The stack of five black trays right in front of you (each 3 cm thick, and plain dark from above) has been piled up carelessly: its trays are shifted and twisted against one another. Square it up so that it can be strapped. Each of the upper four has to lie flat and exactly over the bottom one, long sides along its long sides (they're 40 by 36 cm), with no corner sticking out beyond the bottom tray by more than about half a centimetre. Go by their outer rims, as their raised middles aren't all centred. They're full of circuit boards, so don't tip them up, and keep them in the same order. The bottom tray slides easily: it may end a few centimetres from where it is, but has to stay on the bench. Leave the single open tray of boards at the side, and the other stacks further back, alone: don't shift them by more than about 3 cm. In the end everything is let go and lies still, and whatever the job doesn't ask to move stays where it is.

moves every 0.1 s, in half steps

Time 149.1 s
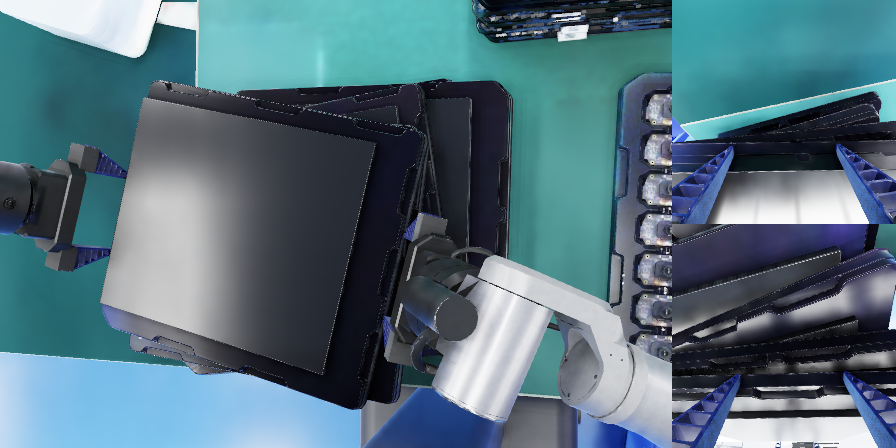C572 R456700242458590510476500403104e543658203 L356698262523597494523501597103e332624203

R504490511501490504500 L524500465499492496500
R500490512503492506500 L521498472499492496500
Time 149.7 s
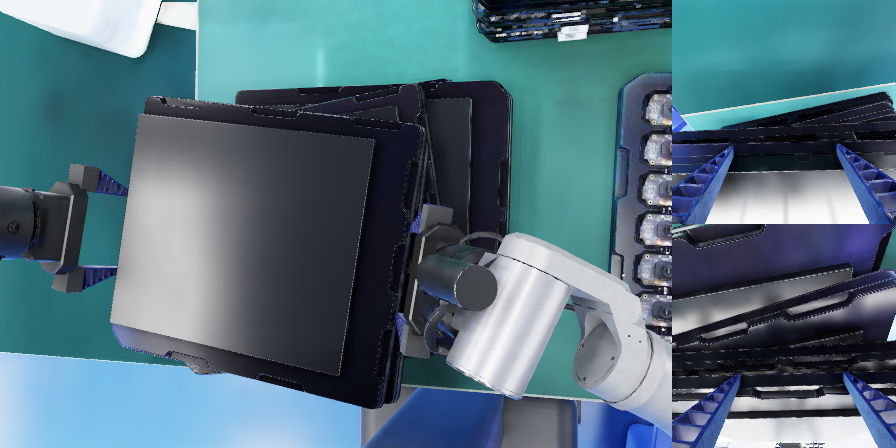C572 R458700243457590507483499401104e544655204 L357698256523597496516500599103e328621196

R495490507501496504500 L520498486
R493490505 L519498491
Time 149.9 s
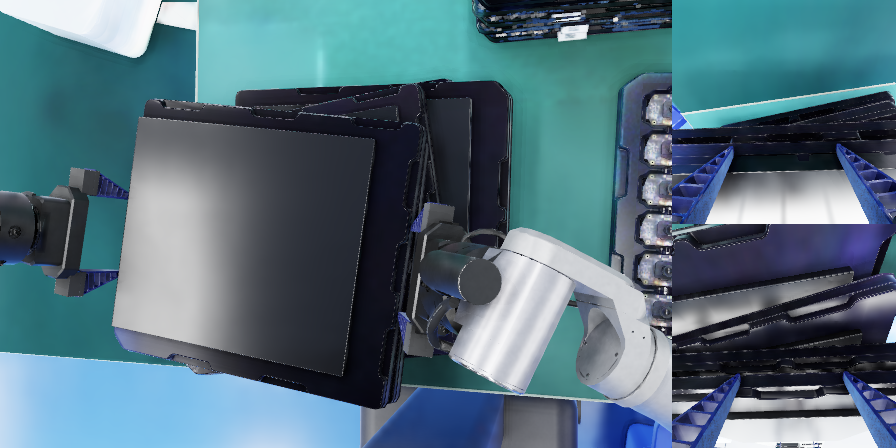C572 R459700244457590506485499401104e545655204 L357698255524597497515500599103e328620195

R493490507503498506500 L518498489499498496500
R493490507503496506500 L518498487
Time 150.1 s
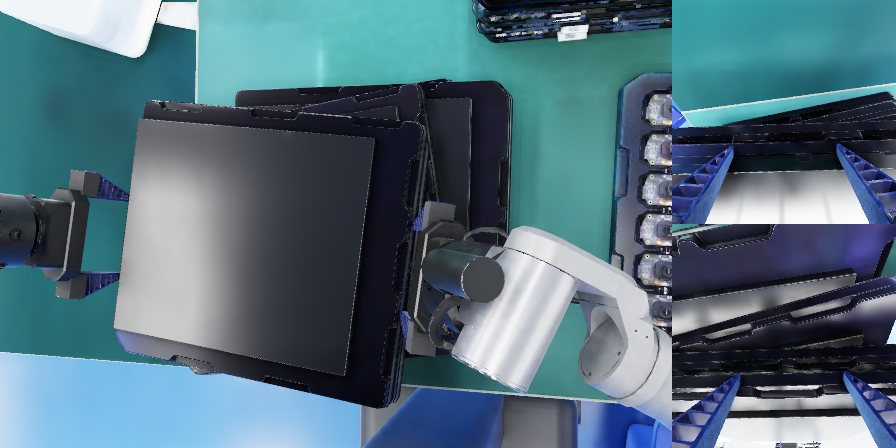C572 R459699244457590506486500401104e545655204 L358698254523597497514500599103e327620194

R491492506 L518498489499498496500
R491492504 L517498493
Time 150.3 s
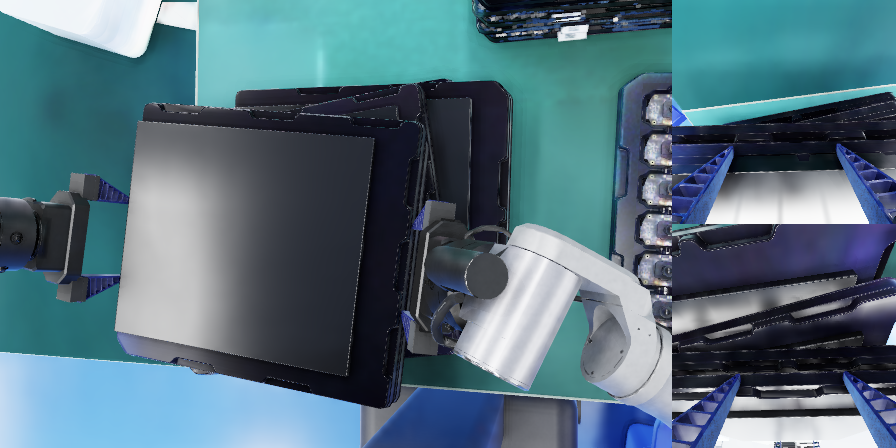C572 R459699244457590506486500401104e545655204 L358698253523597497513500599103e327619193

R489492504 L515498495
R489492504 L516498497
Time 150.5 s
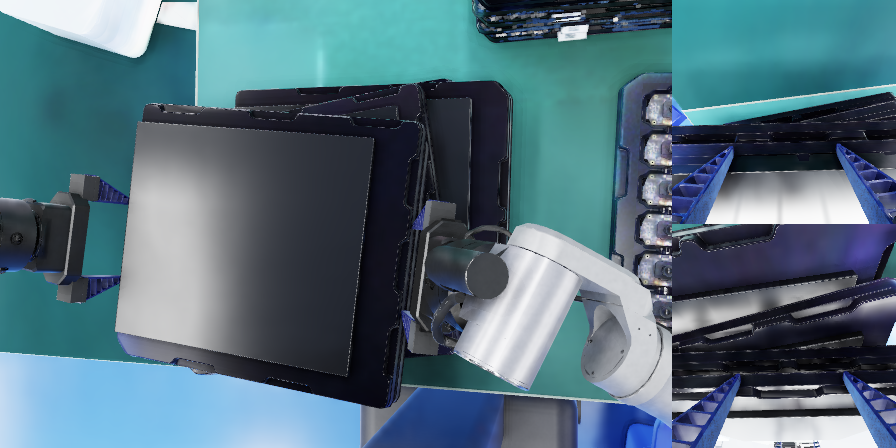C572 R460699244457590506486500401104e545655204 L358698253523597497513500599103e327619193

R489492504 L516498497
R489492504 L516498497
R489492504 L516498497
R489492504 L516498497
R489492504 L516498497
R489492504 L516498497
R489492504 L516498497
R489492504 L516498497
R489492504 L516498497
R489492504 L516498497
R492492503 L512498498
R498492502 L508498499
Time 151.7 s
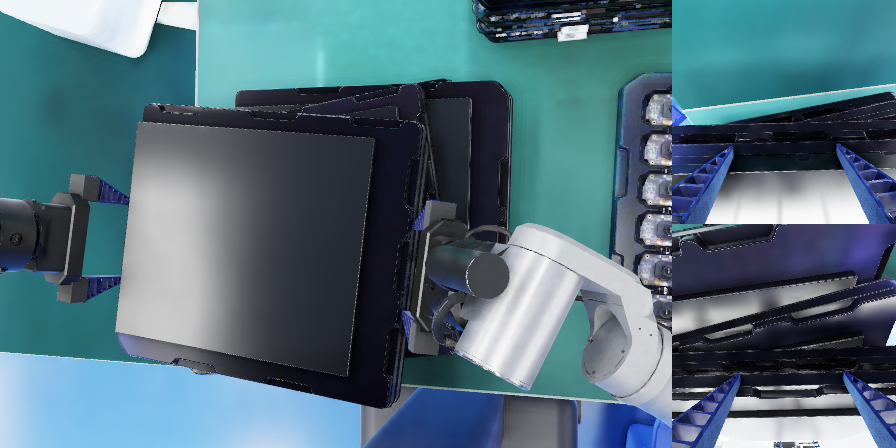C572 R460699244457590506487500401104e546654204 L358698253524597497513500599103e327619193

R504492501 L498498500
R511494502 L486498502
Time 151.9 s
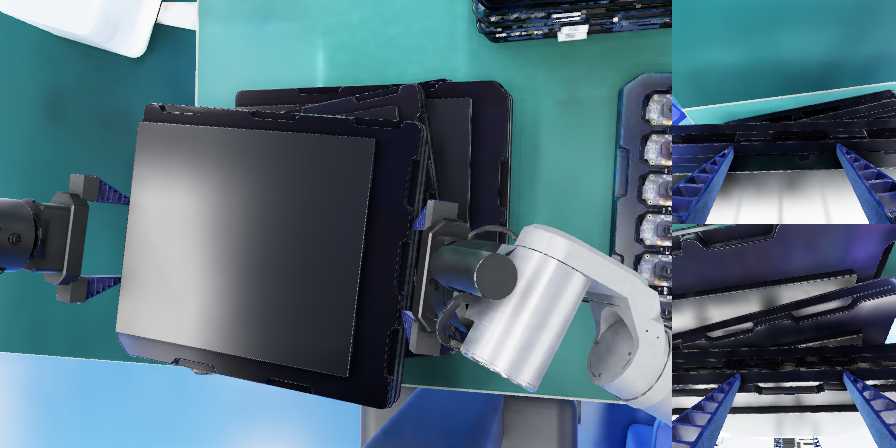C572 R460699244455589506487500401104e547654203 L358698253525597497514500599103e327619193

R514504499 L485506505499500494500
R514514499 L489514506498500490500
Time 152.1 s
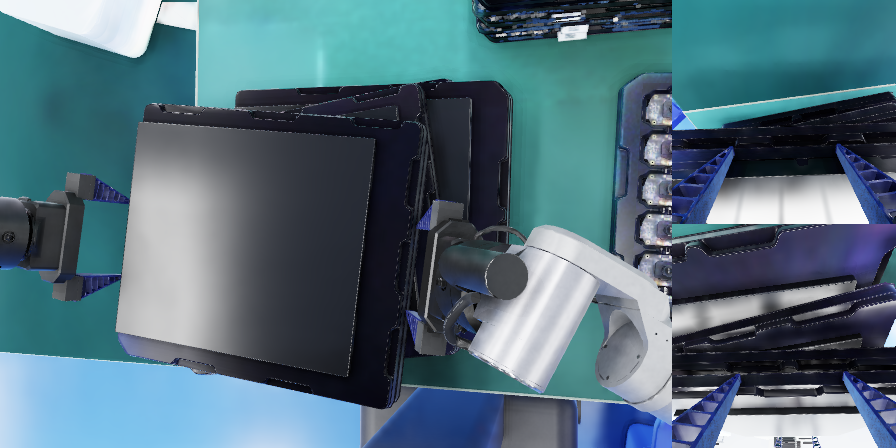C572 R461699244455589506487500401104e548654202 L356699254528596497514499599103e328620194

R508526501 L496526509497498484500
R504534501 L498534511496498480500
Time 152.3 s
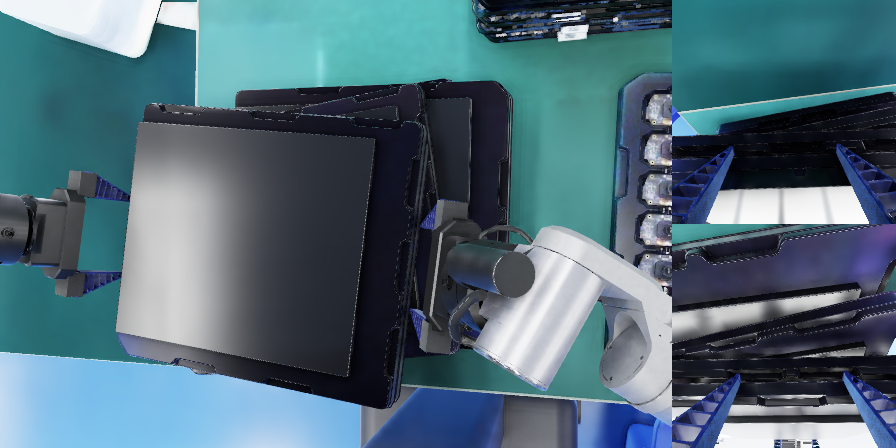C572 R462702245455589507487501401104e548654200 L356702255534594496514499599103e329624195

R496530499 L503528508497498484500
R487522498 L509520506498498488500
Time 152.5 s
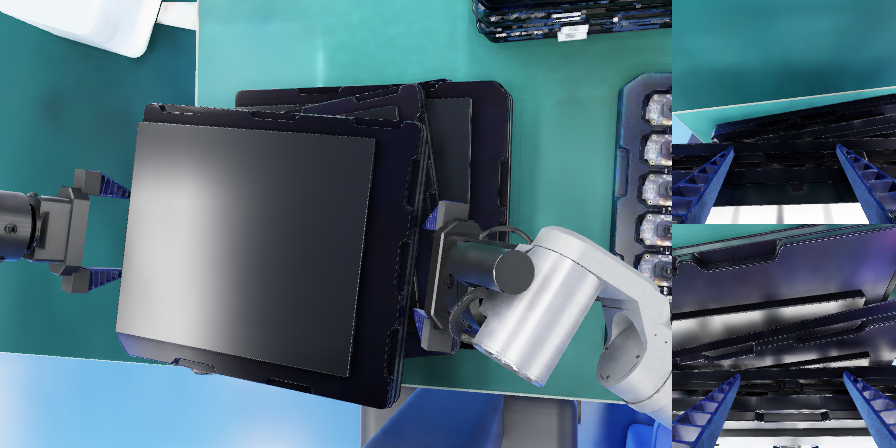C572 R462705244455589507486500401104e547655200 L357705256539592495513499599103e330627196

R486510501 L514510501499500494500
R484502501 L514504498
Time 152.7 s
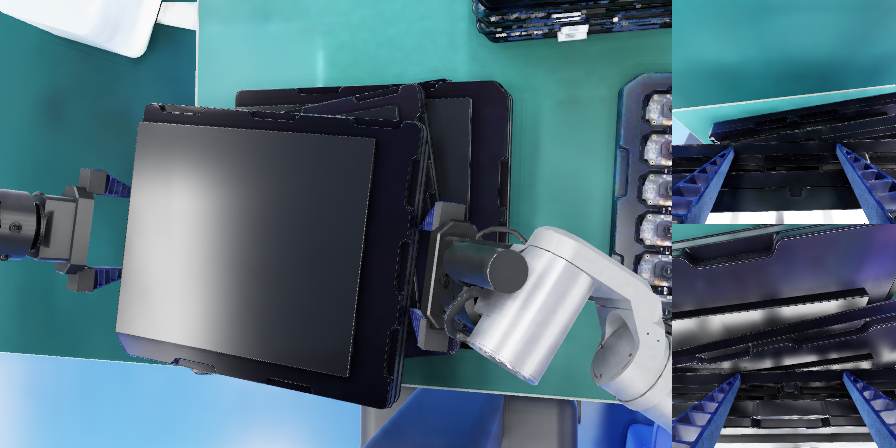C572 R460706244455589506486500401104e546656200 L358706256540591495513500599103e330628197

R484500503 L514500498
R486500502 L514500498
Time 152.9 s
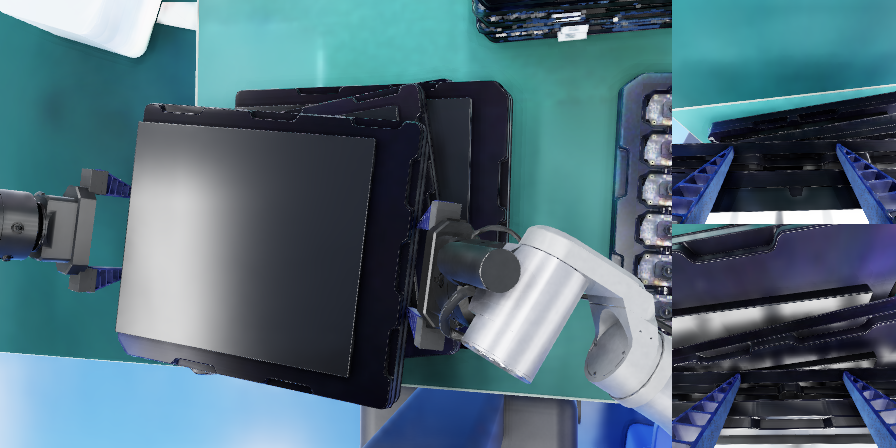C572 R460706245456590506486500401104e545656201 L358706256539592495513500599103e330628196

R484496503 L516498497
R482494501 L518496497
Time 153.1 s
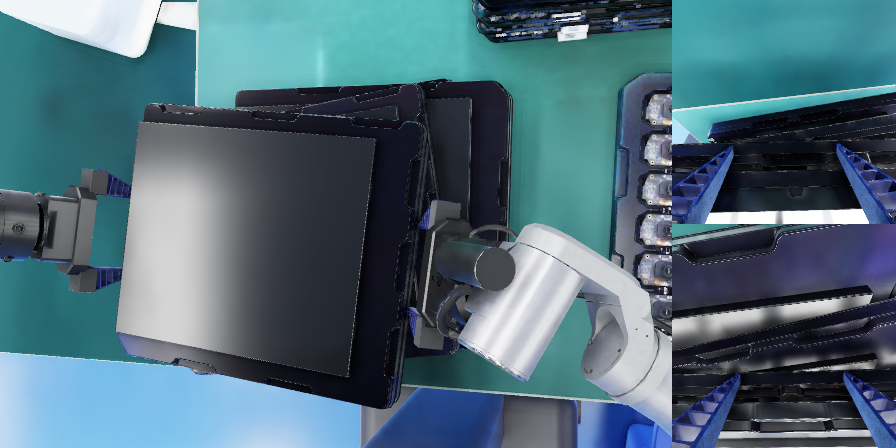C572 R460707245457590506486500401104e545657201 L358706256538592496513499599103e330628196

R483492505501498504500 L520496496499500496500
R485492509501496504500 L521496494499498496500
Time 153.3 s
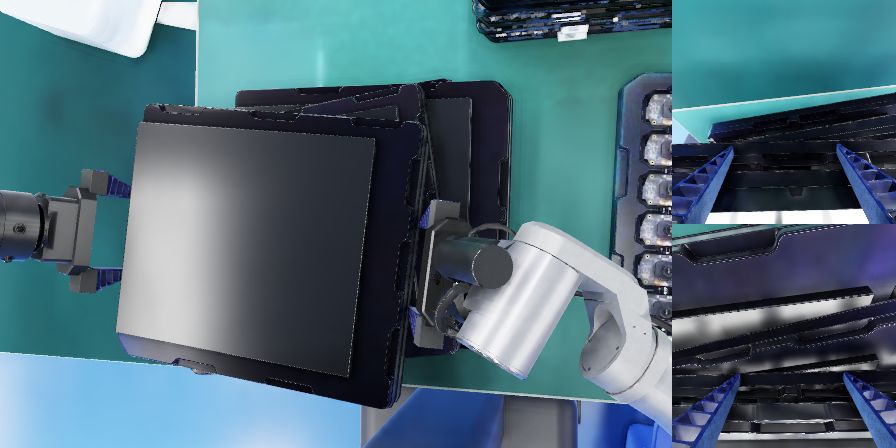C572 R460707245457590505487500401104e545656202 L358706255538592496512500599103e330628196

R491490516501492504500 L525496489499494494500
R493488519501492506500 L526496489499494494500
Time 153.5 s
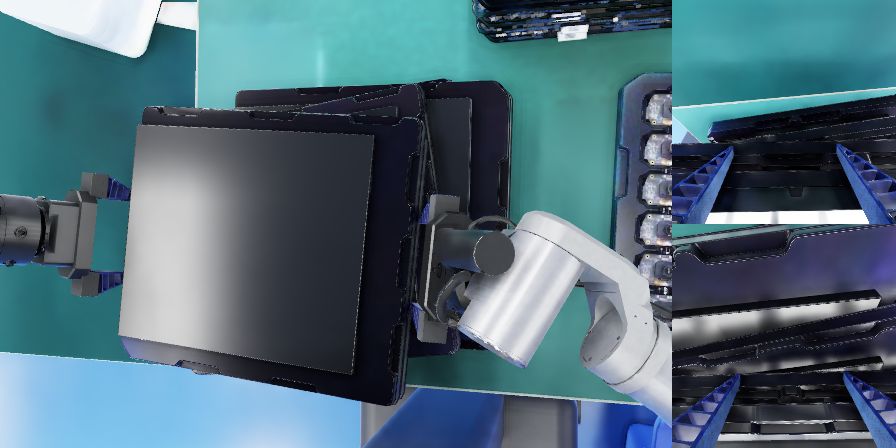C572 R461707246457590504490500400104e544656203 L359706254538593496510500600103e329627194

R496488525501490506500e490498514 L530494488499492494500
R497488529501488506500e489498518 L532494486501490494500
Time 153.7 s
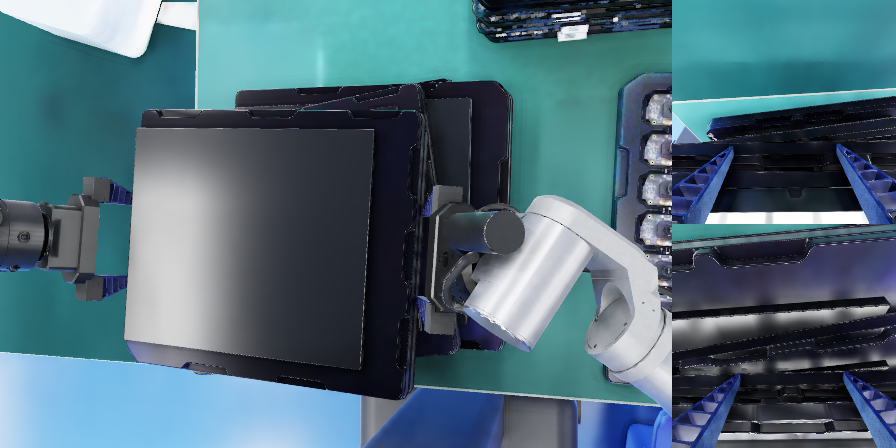C572 R462707249457590502494500400104e544655205 L360706253538592497506500600103e328626192

R495488529501488506500 L532494484501488494500
R495488529501488506500 L532494484499488494500
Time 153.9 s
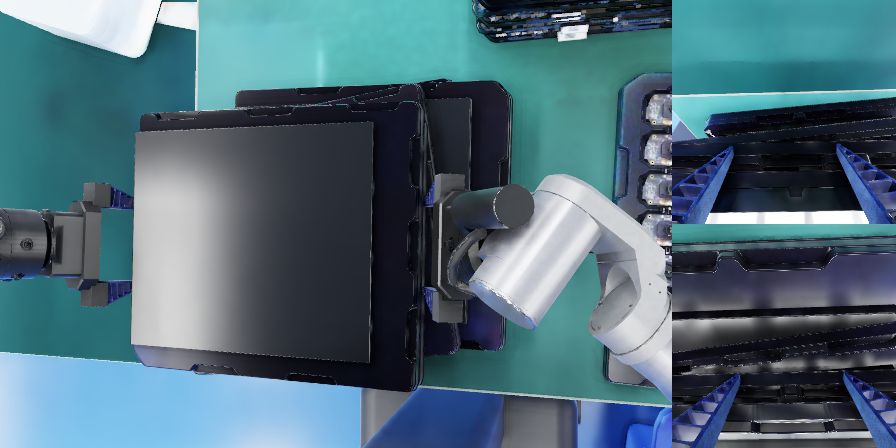C572 R464707252457590501499500400104e544654207 L362706251538592499501500600103e328625189

R495488529501488504500 L532494484501490494500
R495488529499488504500 L534492486501490494500
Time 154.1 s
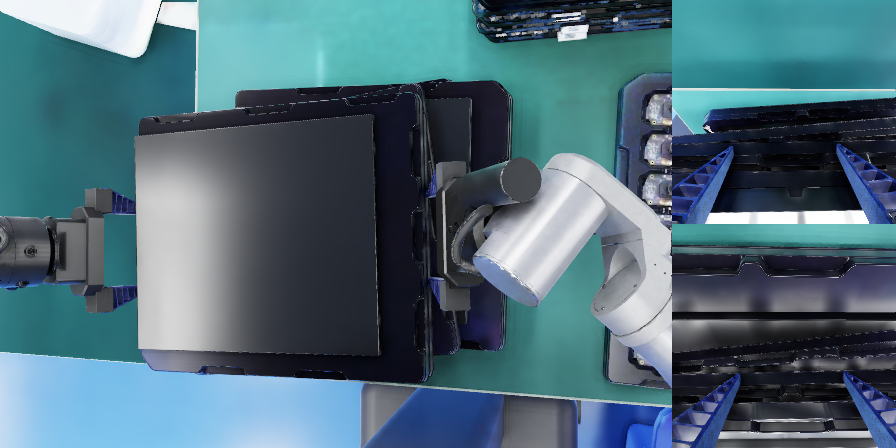C572 R465706255457590499503500400104e543653209 L363706250539592501497500600103e327624187

R489490516499492506500 L527494491499494496500
R486490515501494506500 L525494493501494496500
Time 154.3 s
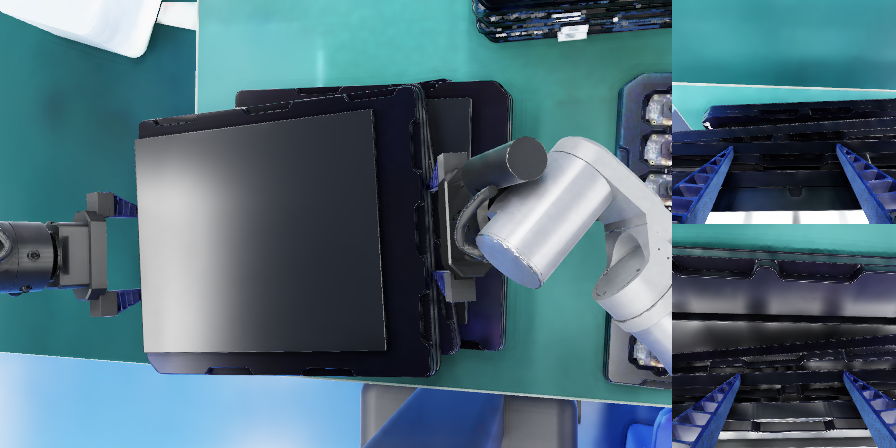C572 R466706257457590497505500400104e542652211 L364706249538592502494500600103e326623186

R487490517501492506500 L527494491501494496500
R489490516499492506500 L527494491501494494500
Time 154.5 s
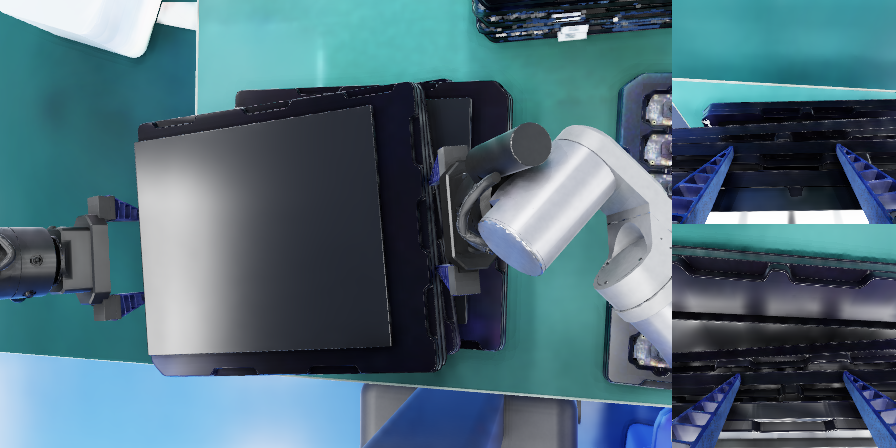C572 R467706258457590496508500400104e542652212 L365706248538592503491500600103e326622184

R485490509499496506500 L522494496501496494500
R483490507501496504500 L522494496
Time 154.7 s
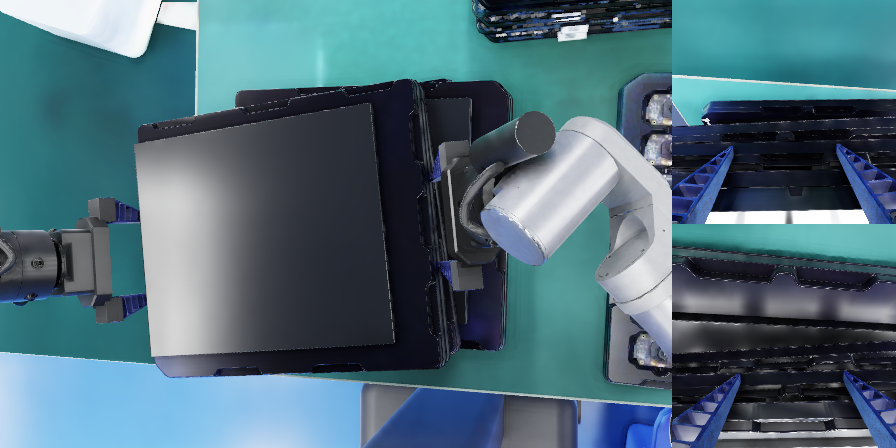C572 R467706259457590495509499400104e541651213 L366706247539592504490500600103e326621183

R483490509501494504500 L524494496501496496500
R486490511501494506500 L523494494501494496500
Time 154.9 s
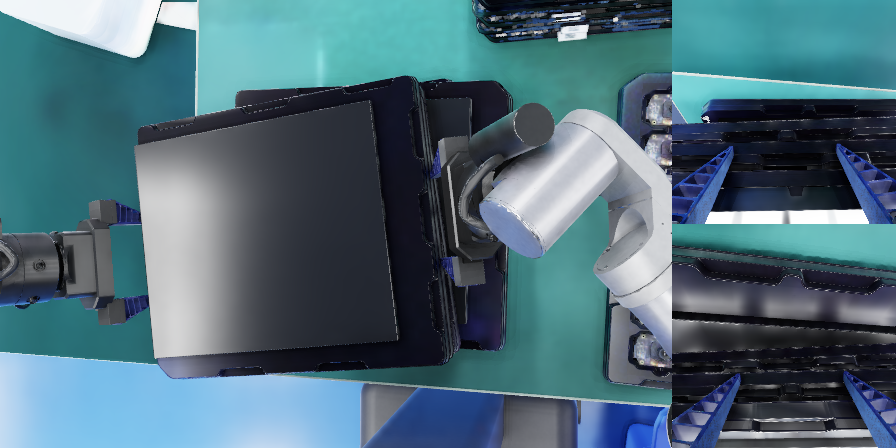C572 R467706261458591495511500401104e541651214 L366706247538592505488500599103e326621182

R483490505499496506500 L522494496
R483490505499496506500 L520494498e501510494
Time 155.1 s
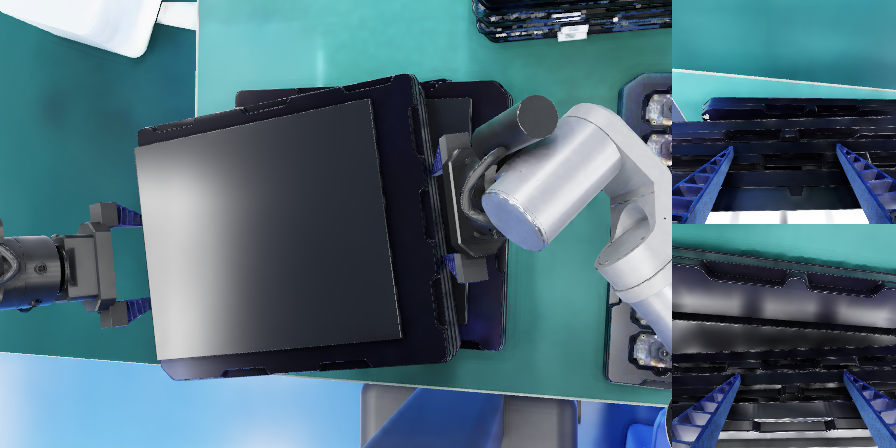C572 R468706261458590494512500401104e540650215 L367706246538592505487500599103e326621182

R481490508499494506500 L520494498501496496500e501508494
R483490505501496506500 L520494498
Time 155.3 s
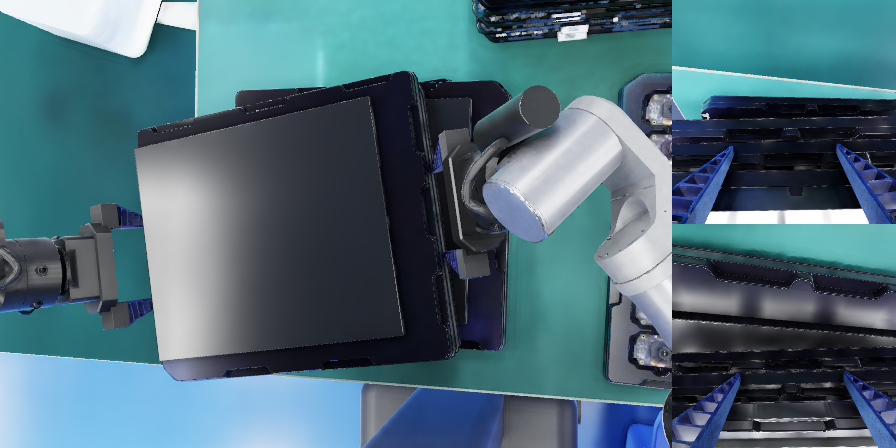C572 R468706262458590494514500401104e540650216 L367706246538592506486500599103e326621181

R480490500 L518494501
R479490496 L516494501
